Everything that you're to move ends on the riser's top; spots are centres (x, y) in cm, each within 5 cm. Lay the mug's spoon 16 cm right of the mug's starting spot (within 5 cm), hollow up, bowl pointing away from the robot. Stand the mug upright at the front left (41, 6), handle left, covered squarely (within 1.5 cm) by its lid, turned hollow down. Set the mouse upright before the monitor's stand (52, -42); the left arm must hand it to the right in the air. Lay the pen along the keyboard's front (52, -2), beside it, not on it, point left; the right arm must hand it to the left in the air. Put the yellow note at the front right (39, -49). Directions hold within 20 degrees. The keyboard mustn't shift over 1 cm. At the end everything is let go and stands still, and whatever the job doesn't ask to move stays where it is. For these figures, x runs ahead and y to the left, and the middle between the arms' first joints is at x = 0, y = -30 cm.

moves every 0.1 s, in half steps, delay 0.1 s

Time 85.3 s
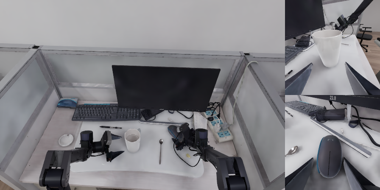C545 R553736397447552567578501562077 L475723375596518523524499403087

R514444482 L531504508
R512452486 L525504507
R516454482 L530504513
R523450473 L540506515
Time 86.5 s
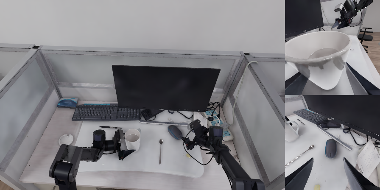C545 R562713385447552567578501562077 L491725378596518522522498403088

R502496498 L501498510502498502460
L502498502502500500460
L502498502502500500460
R500496500 L500498504502500500460
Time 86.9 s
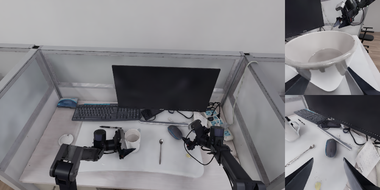C545 R562713385446552567578501562077 L491725379596518523523499403078

R500496500 L500488502
L500482502
L498478502
L498478502
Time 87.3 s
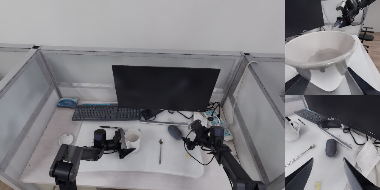C545 R562713385446552567578501562077 L491725379595519523524497403078

L500472502
L500468502506502497490
L500462502508502497490
L502462502510502497490
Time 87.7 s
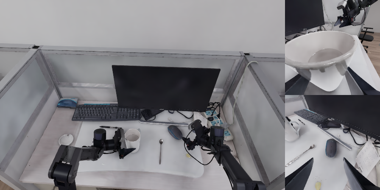C545 R562713385446552567578501562077 L490725378595521523525494403078

L502462502512504497490
L502462504513504494490
L504464504513504494490
L504462504513504494490
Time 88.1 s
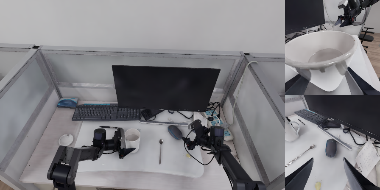C545 R562713385446552567578501562077 L490725378595522523525493404078

L504462504513504494490
L502468504513504494490
L502478500509504495490
L502490496
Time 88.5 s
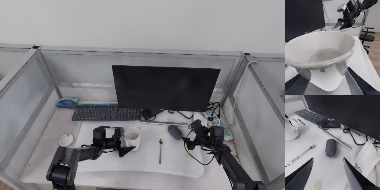C545 R562713385446552567578501562077 L490721379595519524524498403078

L502496498
hold
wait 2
L488500501500490500490
L478498505500480500490
